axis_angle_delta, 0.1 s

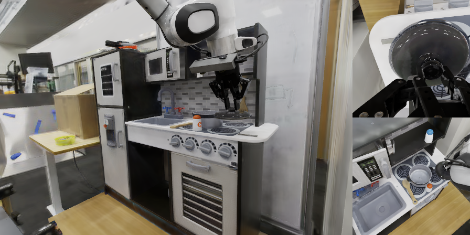R 690 -299 94, 35 -5 -94, 21 98 2, 31. Camera 109 -468 146, 82 56 -15, 56 -83 -3

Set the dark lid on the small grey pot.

position: -0.5 0.3 2.5; rotation: -0.63 0.39 -0.67 1.5; gripper: 0.0
